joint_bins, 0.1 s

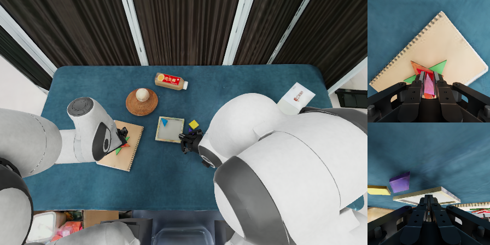R joints 36 21 -10 -149 148 134 -34, 415 8 28, 50 63 -59, -78 62 0, 1. L joints 23 1 -18 -162 1 163 104, 368 280 61, 0 0 -100, -57 82 0, 13. Camera 111 -9 867, 41 2 -91, 2 -100 -1

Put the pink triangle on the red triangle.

128 128 128 128 128 128 128 0 128 129 128 128 130 129 127 0
